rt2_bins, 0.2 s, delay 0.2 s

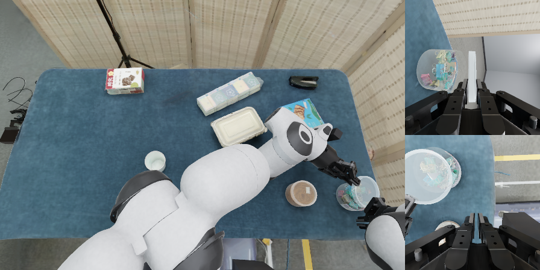R 255 -480 166, 0 0 -100, -100 0 0, 6. L 380 -494 125, -50 -81 -29, -15 -25 96, 12. Camera 244 -36 821, 35 2 -94, 6 -100 0

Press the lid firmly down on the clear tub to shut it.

0 128 128 128 128 128 128 236 129 128 121 128 128 128 247
